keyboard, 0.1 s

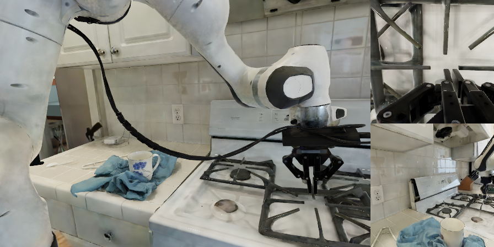R 305 295 490, 10 99 -2, -91 10 41, 4. Camera 377, -1 22 98, 100 6 0

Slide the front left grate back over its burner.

> x1
